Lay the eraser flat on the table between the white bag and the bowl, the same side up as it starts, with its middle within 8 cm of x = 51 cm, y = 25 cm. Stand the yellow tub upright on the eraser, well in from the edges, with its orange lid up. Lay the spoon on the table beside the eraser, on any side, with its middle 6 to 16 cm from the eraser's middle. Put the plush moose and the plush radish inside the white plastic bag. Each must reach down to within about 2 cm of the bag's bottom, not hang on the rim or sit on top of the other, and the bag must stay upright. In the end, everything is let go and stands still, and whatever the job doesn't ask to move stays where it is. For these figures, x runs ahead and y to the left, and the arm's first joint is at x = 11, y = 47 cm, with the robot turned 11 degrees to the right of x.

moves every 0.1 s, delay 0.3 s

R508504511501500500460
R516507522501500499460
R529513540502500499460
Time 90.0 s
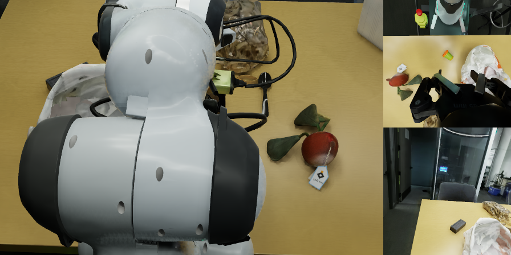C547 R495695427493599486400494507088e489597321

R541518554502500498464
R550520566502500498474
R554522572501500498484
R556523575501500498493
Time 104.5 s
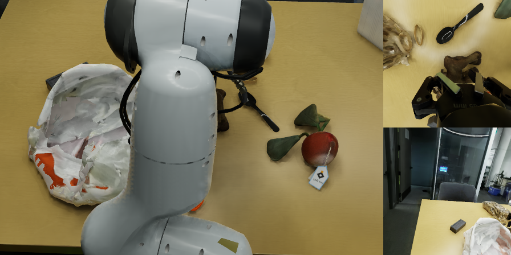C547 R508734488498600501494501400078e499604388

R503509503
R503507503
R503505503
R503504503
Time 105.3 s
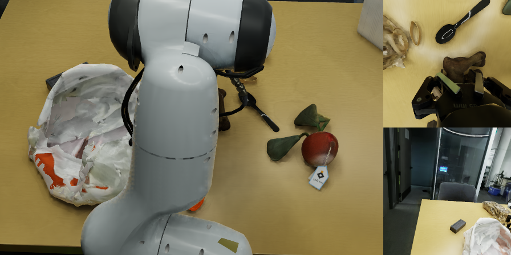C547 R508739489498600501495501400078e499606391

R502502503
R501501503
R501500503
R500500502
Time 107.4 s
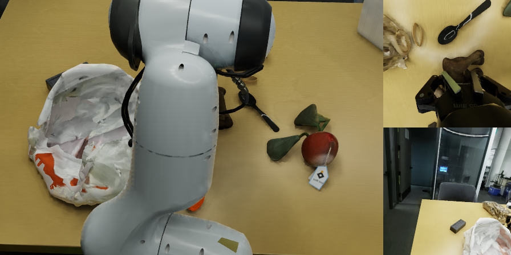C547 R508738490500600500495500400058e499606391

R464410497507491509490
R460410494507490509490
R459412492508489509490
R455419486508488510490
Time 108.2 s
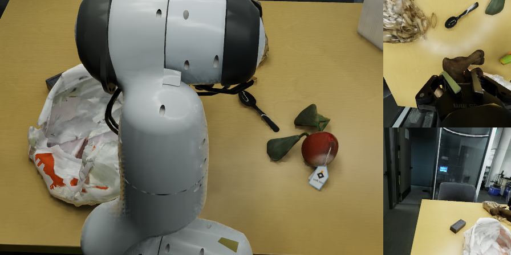C547 R493701488489599506506506400058e493596371

R439495438510489508490
R441507439511490507490
R444515441512490506490
R453517450512492505490
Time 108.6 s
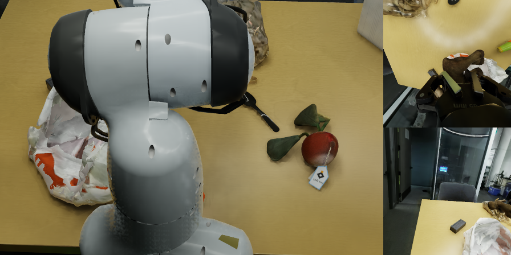C547 R475690479478597510516513402058e488593357

R463516458511494505490
R480509473510496503490
R493502485508498502490
R501496495507499501490
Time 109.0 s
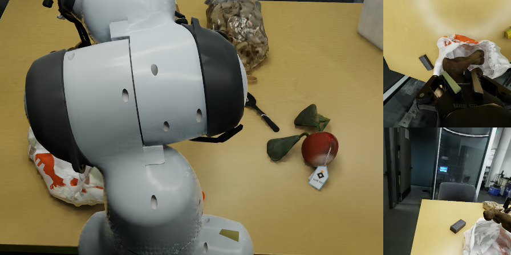C547 R456695464470595513524520405058e486593344

R503493499506500501490
R503493501506500501490
R503493500505500500490
R503495499504500500490
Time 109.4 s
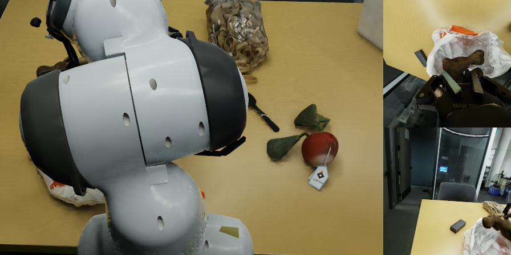C547 R452698458468594514526523406058e486593338

R502496498503500500490
R502498499
hold
hold
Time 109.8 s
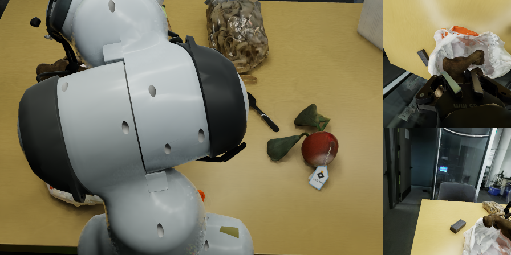C547 R452696459468593518525527407058e486593337

R500501502
R500501502
R499501502
R499501502
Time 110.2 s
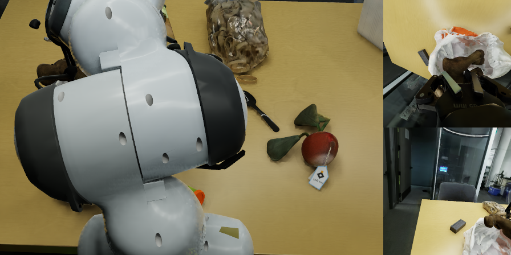C547 R453696458468593519525528408058e486594334

R499501502
R499501502
R499501502
R499501502
R499500502
R499500502
R499499502
R499498502
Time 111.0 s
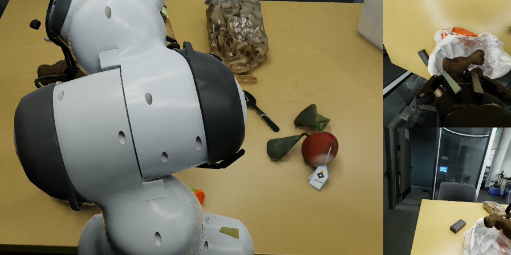C547 R453696458468593519525528407058e485594335

R499498502
R499498501
hold
hold
hold
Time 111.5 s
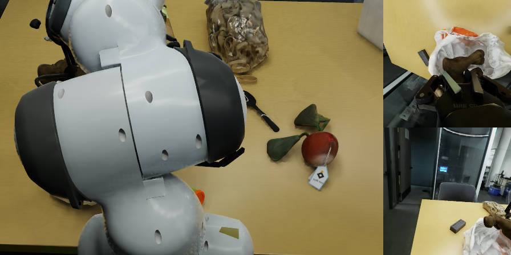C547 R453696458468593519525528407057e485594335

hold
R499515499499503504490
R499529499498505508490
R501542498497508510490
R503551497496509510490
R504554495493510506490
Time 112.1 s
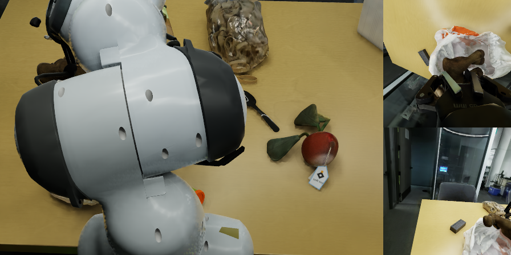C547 R452697459466592519523528407057e486594337

R504554494491511503490
R502552496489512497490
R500550497487514492490
R498546500487514486490
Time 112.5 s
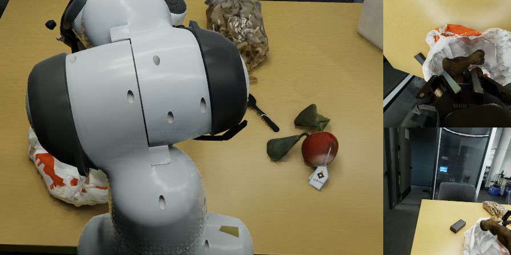C547 R453710459459589518512525404057e487593346

R496542504487512481490
R495535508490509480490
R497531511493507480490
R499525511495505484490
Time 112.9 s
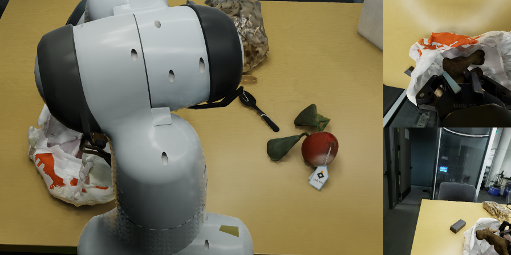C547 R454723457466593512503514401057e486593356

R500521510497504486490
R500515509498503490490
R500511507499502491490
R500507504499501494490
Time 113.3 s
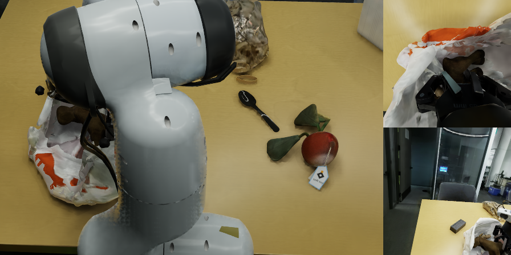C547 R453733459487599504499504400057e485595368

R500504500499501496490
R500503497
R501503496
R501503496
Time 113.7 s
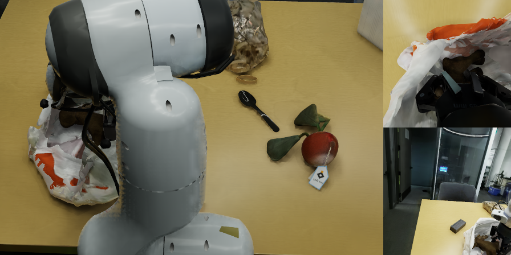C547 R452736462494600504498504400057e485597373

R501503496
R501503496
R500502496
R500502496
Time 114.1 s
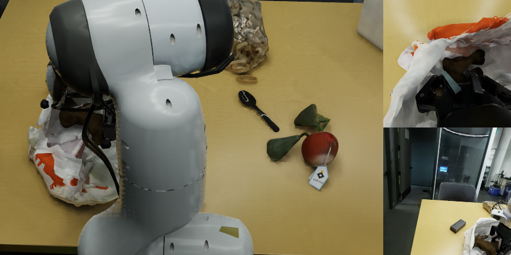C547 R452736462495600504497504400057e485597374

R500502497
R500502497
R500502497
R500501498500500500524
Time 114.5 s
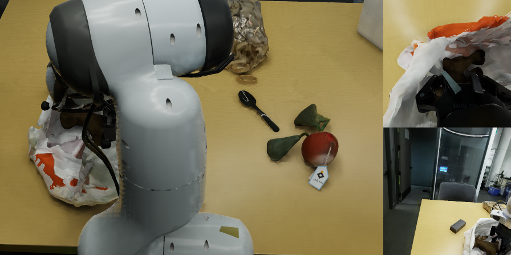C547 R453737462496600503497503400057e485597374

R500501498500500500524
R500501498500500500524
R500501499500500500517
R500498500501500500508
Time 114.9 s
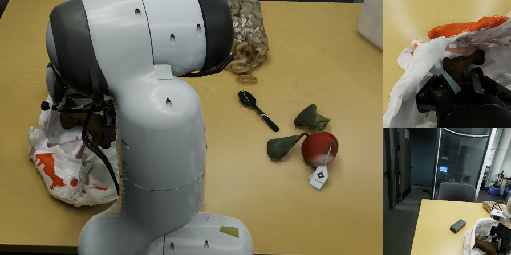C547 R453737461496600503497503400060e485597374

R501496501
R501489502
R501482501
R500468500
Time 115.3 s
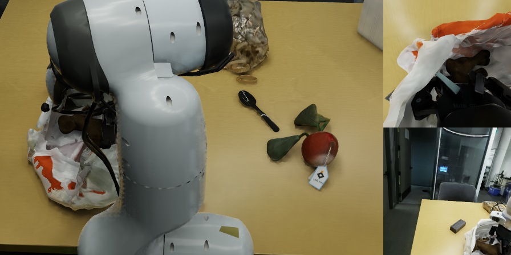C547 R452738460496600502497501400081e485598375

R500456498
R498435494
R496418491
R505410488500501501500
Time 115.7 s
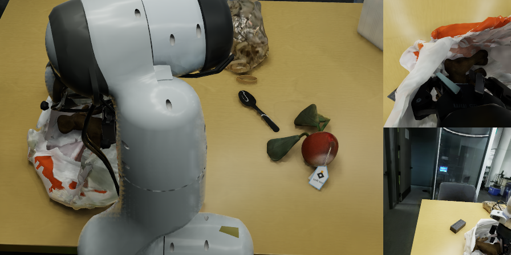C547 R453735461497600502497502400081e485597372

R516409485500504501500
R542432486499510501500
R564456488497515501500
R580481491496519500500
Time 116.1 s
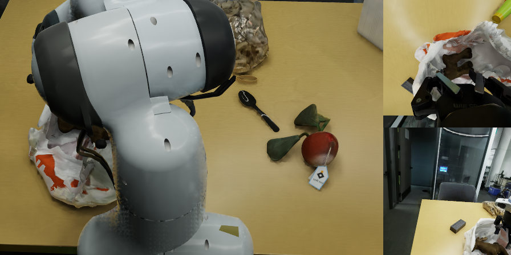C547 R453716458499600502494502400081e485594358

R587498493495522500500
R589507494495522499500
R589509494496523498500
R587509495496523497500
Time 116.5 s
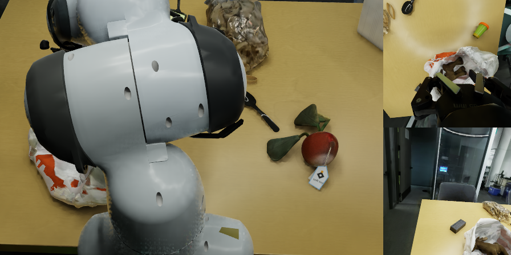C547 R471702455500600499479499402081e486593345

R586508496496523496500
R586509497496523496500
R586508499496523496500
R588507503496523496500
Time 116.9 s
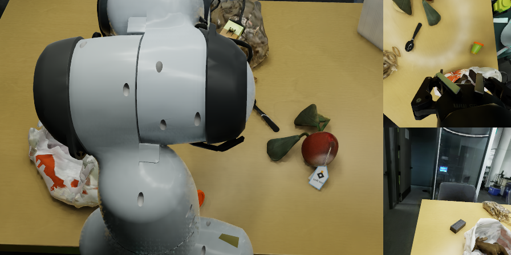C547 R498704453502600495456496410081e488593346

R589506505496523496500
R590507506496523495500
R590507506496523495500
R590508506496522495500
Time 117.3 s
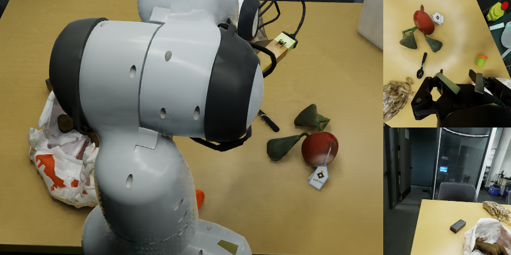C547 R524707450505599490436496423081e491593351

R590508505496522495500
R579507506496519495500
R568506506497517496500
R544503508497511498500
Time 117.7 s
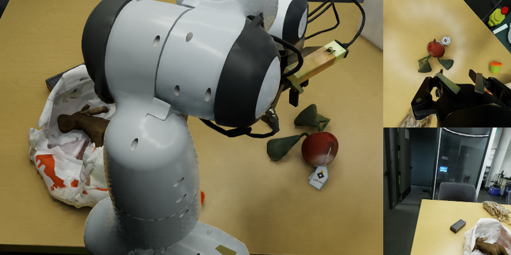C547 R550710450508599486420498440081e497594360

R525501508498506499500
R512498508
R507497506
R505496504
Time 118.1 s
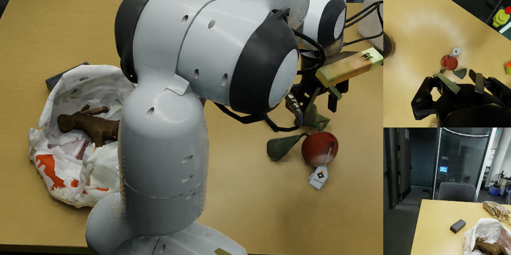C547 R568712449509598482411500454081e503597368

R505497504
R504498504
R503500503
R502501501
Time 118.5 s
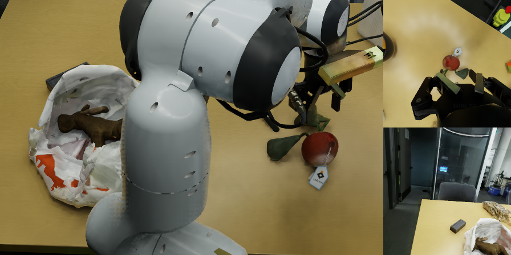C547 R569712450510598481411500455081e504597370

hold
hold
hold
hold
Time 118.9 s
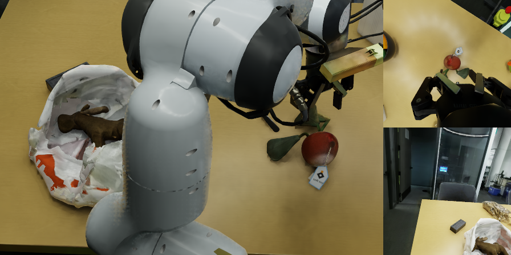C547 R570712451510598481411500455081e505598371

hold
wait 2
R501514497500499500507
R503530495500500500507
R505544492501500500505
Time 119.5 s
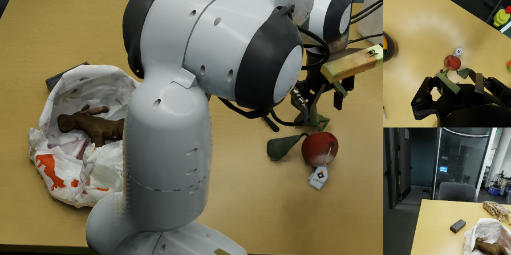C547 R570712451509598481410500456081e505598371

R506555491
R505555490
R505551490
R504542492
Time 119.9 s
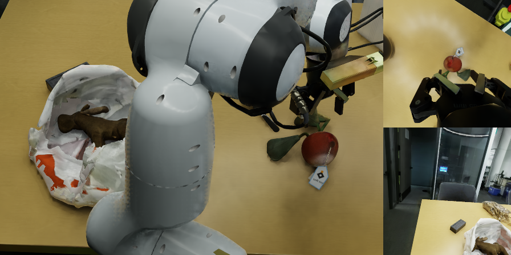C547 R571718450509598480410499456088e506599373

R504534493
R503525494
R503520494
R503515495
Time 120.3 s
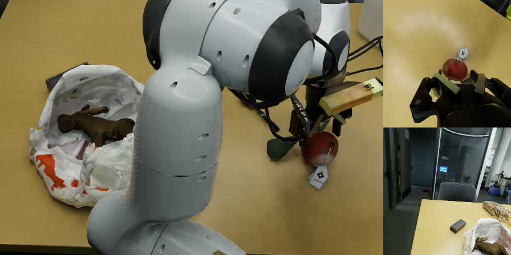C547 R572732448508598480410498455088e510602379

R503512495
R502509496
R502506496
R501504497
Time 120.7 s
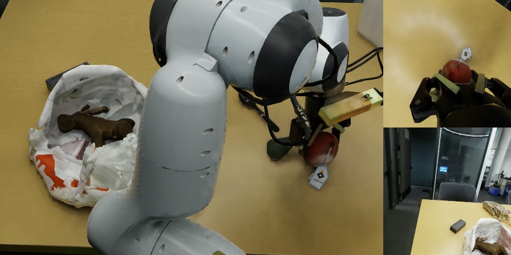C547 R572738447508598480411498455088e512603381

R501504497
R501503497
R501503496
R500503496
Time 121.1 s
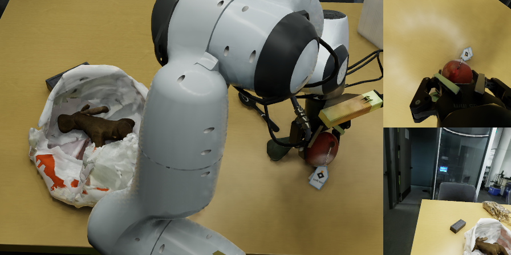C547 R573739447508598480411498455088e512604382

R499502497
R498500499
R498498500
R498497501
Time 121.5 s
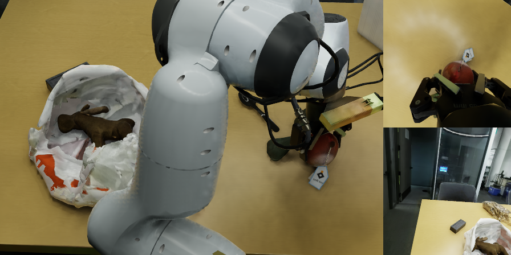C547 R573740446509598481411500455088e512604381

R499497501
R499497500
R500497499
R500498498
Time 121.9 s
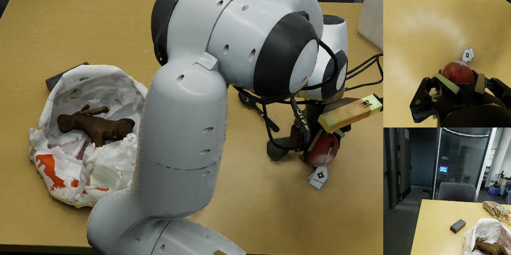C547 R573740446509598481410500455088e512604382

hold
hold
hold
hold
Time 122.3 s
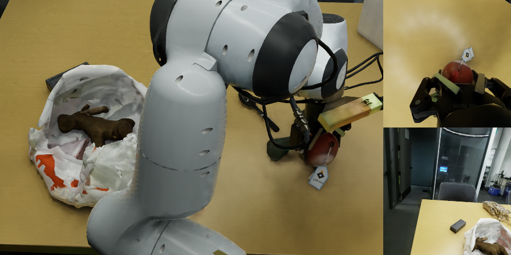C547 R573740446510598482410501456088e512603381

hold
R500500500499499500460
R500500500499499500460
R500500500499500500460
R499500500499500501460
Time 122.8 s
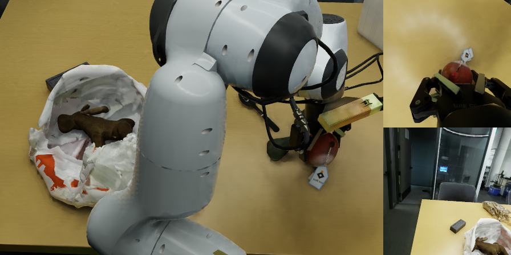C547 R573740446510598482410501456086e512603381

R499500500499500501460
R500501501500500501460
R500496501500500501460
R500491501500500500460
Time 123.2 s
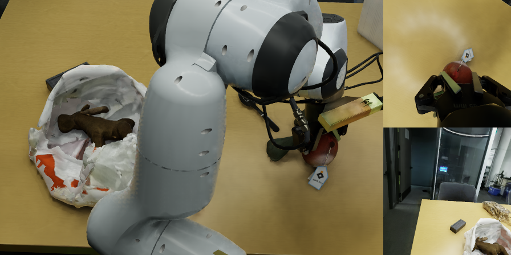C547 R573740446510598481411500455062e511603381

R495478503501501500490
R492467505502503500490
R476451509504509498490
R461441512507514497490
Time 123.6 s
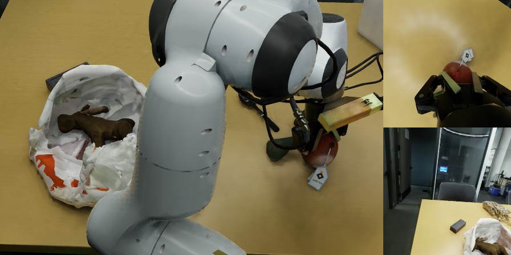C547 R573739445510598481411500455062e511603380

R444438515510519497490
R432439514511522497490
R427443511512524497490
R426446510512525497490
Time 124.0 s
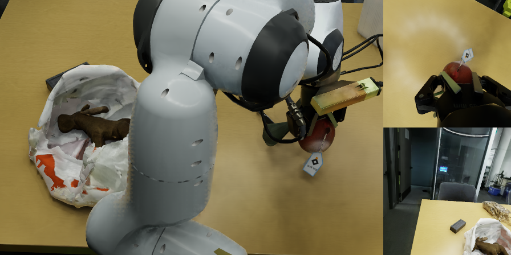C547 R568727448511598483407504463062e506599374

R425451508513526498490
R424456507513526499490
R421465505513527499490
R418472503513527500490
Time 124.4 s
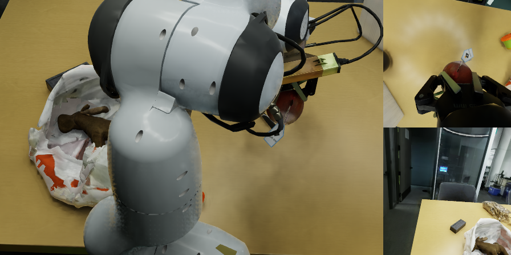C547 R547709454512599490402511485062e497594360

R415483500513527500490
R414490498513526501490
R415494498513526501490
R416496499514526501490
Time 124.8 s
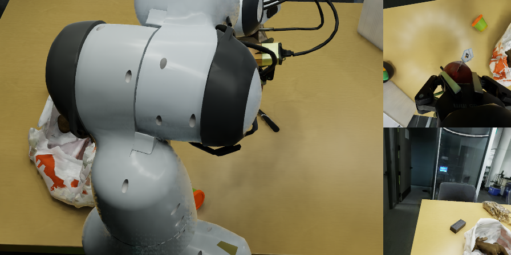C547 R524698457513599499402513513062e489593347

R417497501515526502490
R417497502515525502490
R417497503515525503490
R417497503514525504490
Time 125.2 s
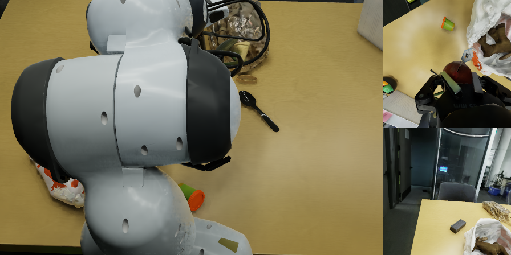C547 R498696456514599506408510538062e483593338

R416496502514525505490
R416496502514525506490
R417493496515526506490
R418489491515526507490
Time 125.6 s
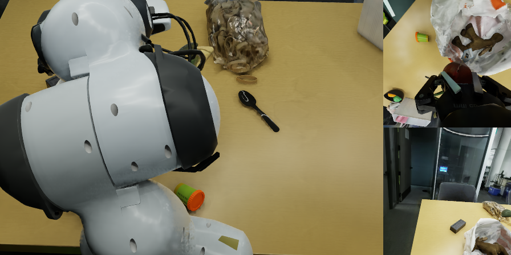C547 R472695456516598516420503560062e478595333

R430486485513522507490
R442484482511519507490
R464487488507512506490
R481491495504508504490
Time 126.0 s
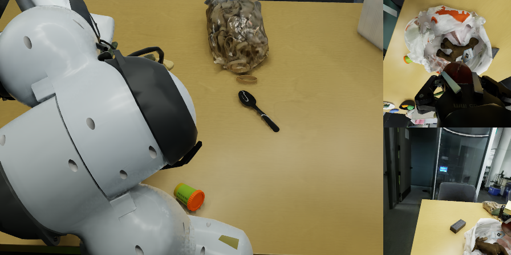C547 R448695453517595524438491578061e474596329

R493495500502504503490
R496498502500503502490
R496499502
R496499502
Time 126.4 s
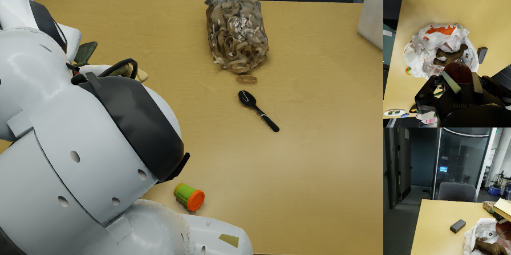C547 R437691448517594530448483583061e472599323

R497499502
R497499503
R498498503
R498498502
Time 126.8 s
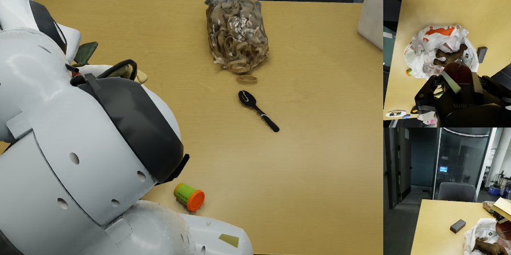C547 R437691448516594530449482584061e472599323

R499499501
hold
hold
hold
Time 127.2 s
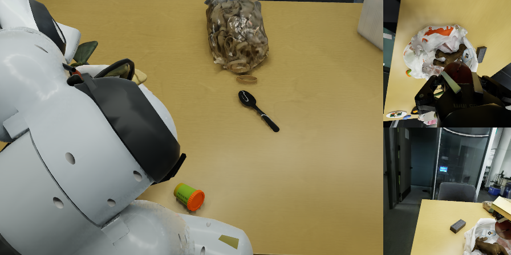C547 R436691449516594530450482585061e471599323

R500515500
R500529500498500500490
R500542500497500501490
R501551501497500501490
R501554502
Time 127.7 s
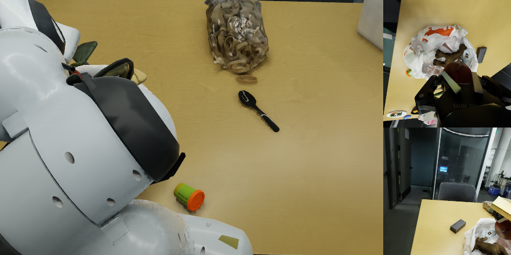C547 R436692449517594529450483585061e471599324

R500555503499500501490
R498554505
R497553506
R495552507
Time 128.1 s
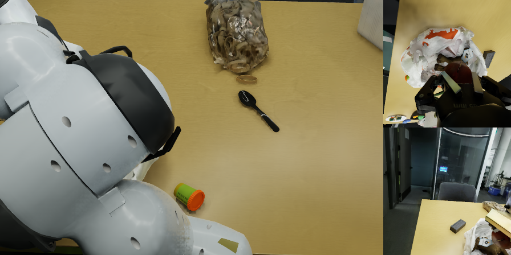C547 R436704448516596525450486586061e470597331

R493551506
R492545505
R491540503
R491531502500499503490
